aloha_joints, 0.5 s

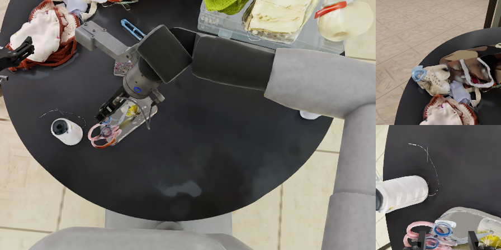R joints 80 19 -96 -90 137 52 -30, 327 119 88, -17 46 -87, 65 -61 -45, 51. L joints 19 49 -13 -126 -59 47 13, 457 318 154, 82 -12 -56, -15 -99 -1, 70. Camera 141 -15 841, 20 -4 -98, 0 -100 4
[0.331, 0.848, -0.219, -2.192, -1.024, 0.812, 0.231, 1.00, 1.398, 0.330, -1.673, -1.576, 2.387, 0.901, -0.528, 0.72]

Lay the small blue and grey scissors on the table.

[0.331, 0.848, -0.219, -2.192, -1.024, 0.812, 0.231, 1.00, 1.341, 0.272, -1.690, -1.524, 2.313, 0.876, -0.497, 0.15]
